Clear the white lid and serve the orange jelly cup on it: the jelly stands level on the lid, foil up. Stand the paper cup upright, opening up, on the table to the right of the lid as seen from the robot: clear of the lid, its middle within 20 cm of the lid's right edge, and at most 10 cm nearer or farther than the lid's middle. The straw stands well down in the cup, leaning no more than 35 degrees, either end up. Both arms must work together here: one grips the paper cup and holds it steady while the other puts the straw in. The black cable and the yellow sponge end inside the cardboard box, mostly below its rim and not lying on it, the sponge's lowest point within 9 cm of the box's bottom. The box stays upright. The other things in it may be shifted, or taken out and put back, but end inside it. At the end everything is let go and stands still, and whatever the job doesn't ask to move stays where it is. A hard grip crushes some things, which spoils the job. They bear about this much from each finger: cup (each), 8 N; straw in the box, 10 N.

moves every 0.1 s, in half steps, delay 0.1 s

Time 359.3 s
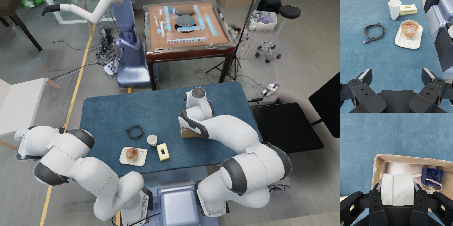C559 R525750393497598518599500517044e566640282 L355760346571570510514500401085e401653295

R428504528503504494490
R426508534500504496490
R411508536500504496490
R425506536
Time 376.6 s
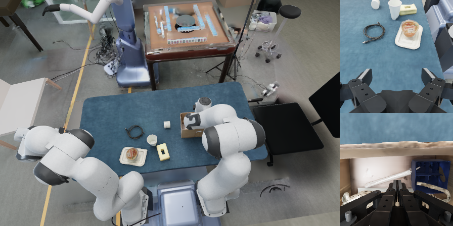C559 R545791394500600503600500504001e554645312 L355760346571570510514500401085e401653295

R497534512
R497532512
R499532512
R499528512
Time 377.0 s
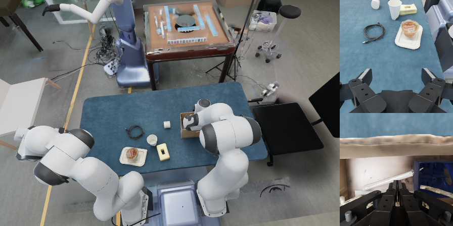C559 R545794394500600504600500504001e553647315 L355760346571570510514500401085e401653295

R501526512
R501526512
R501526512
R503526512
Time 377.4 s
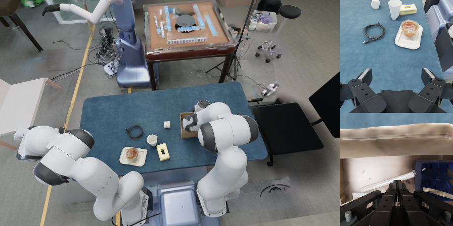C559 R545796393500600504600500504001e552648317 L355760346571570510514500401085e401653295

R503520512
R503516512
R500510514
R500508514
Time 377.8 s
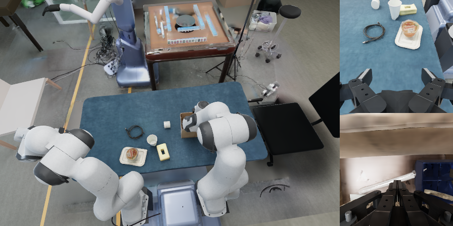C559 R545798393500600503600500504001e551648318 L355760346571570510514500401085e401653295

R500508514
R501508512
R501508510
R501508506
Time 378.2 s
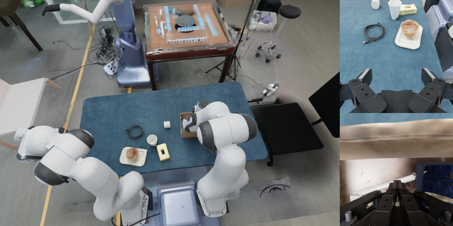C559 R545798394500600505600500505001e551649319 L355760346571570510514500401085e401653295

R500504504
hold
hold
hold
